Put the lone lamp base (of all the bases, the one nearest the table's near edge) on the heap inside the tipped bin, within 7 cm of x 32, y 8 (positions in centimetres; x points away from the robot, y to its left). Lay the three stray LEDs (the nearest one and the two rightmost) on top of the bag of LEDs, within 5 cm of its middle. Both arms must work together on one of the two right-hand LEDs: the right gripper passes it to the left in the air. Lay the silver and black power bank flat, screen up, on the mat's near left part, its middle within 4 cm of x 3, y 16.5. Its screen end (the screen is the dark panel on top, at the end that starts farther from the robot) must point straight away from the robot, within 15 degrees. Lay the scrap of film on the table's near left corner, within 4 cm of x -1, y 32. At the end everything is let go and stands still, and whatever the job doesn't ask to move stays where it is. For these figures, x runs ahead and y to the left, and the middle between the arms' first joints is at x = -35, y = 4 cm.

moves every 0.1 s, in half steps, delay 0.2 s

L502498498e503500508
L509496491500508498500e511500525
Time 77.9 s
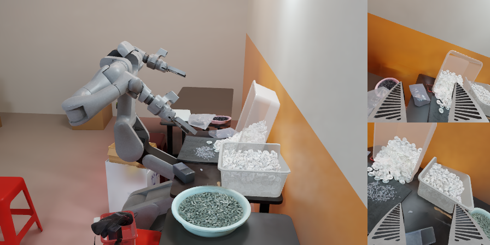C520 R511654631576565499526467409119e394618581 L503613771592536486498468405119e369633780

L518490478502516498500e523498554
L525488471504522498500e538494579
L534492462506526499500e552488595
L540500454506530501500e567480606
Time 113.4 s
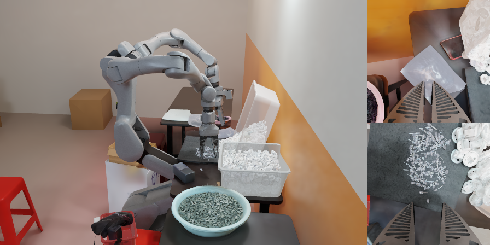C520 R533699659503599490599498510035e491577609 L564692766521597485471491405018e489553801

R500500500500500500484
R500500500500500500495
hold
hold
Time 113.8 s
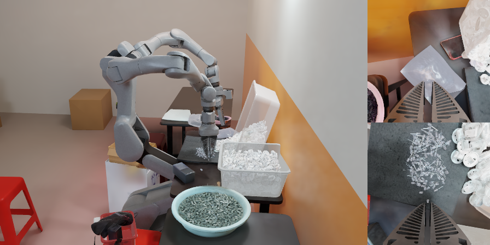C520 R533699659503599490599498511010e491578610 L564692766521597485471491405018e489553801

R500504500
R500508500
R500510500
R500510500
R502508500
R502508500
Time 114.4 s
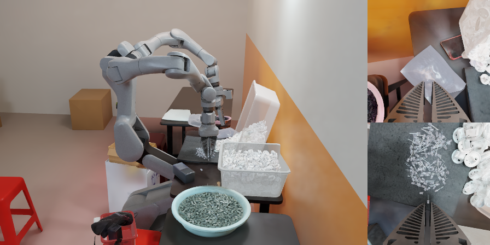C520 R533700659502599490599499510010e491578610 L564692766521597485471491405018e489553801

R502508500
R502508498
R502508498
R502508500
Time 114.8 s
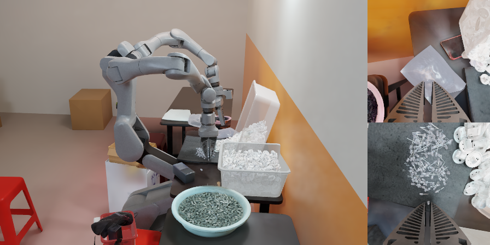C520 R533701659502599490599499510010e491579610 L564692766521597485471491405018e489553801

R502508500
R502508500
R502508500
R502508500
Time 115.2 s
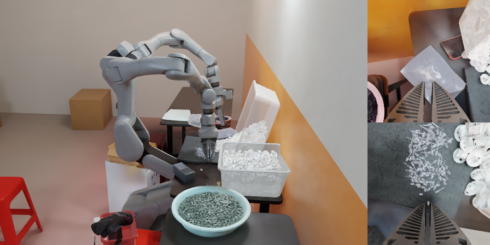C520 R533702659502599490599499510010e492580610 L564692766521597485471491405018e489553801

R502506500
R502506500
R502508500
R502508500
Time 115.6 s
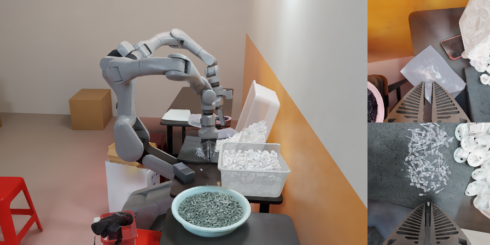C520 R533703659502599490599499510010e492580610 L564692766521597485471491405018e489553801

R502506502
R502504502
hold
hold
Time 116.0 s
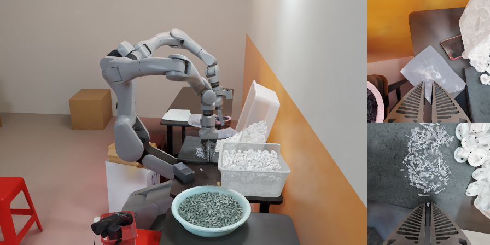C520 R533704659502599490599499510010e492581610 L564692766521597485471491405018e489553801

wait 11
R502502500
R502502500500500500495
R502502500500500500495
R500502500500498500495
hold
hold
hold
